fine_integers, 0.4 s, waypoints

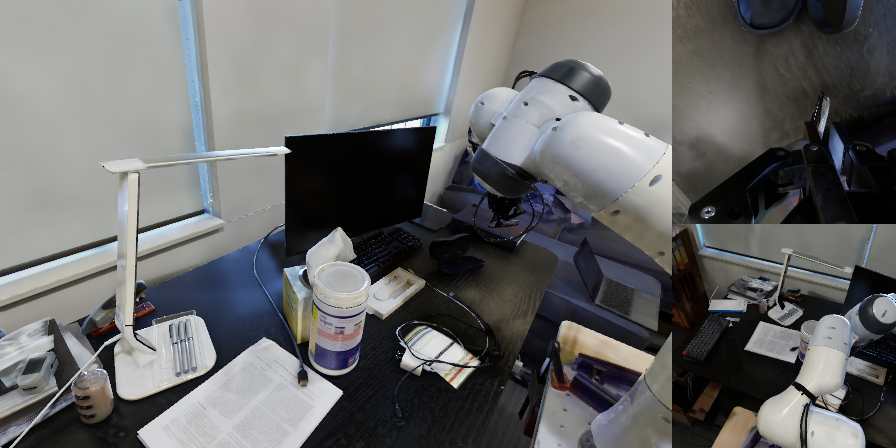R 376 -559 132, 9 -10 -99, 88 -45 12, 15. Camera 235 553 596, 50 -73 -47, -80 -60 8
37559,-55870,13237,25728,15646,372,1464

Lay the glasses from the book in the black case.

39494,-38761,15220,25842,15031,112,19
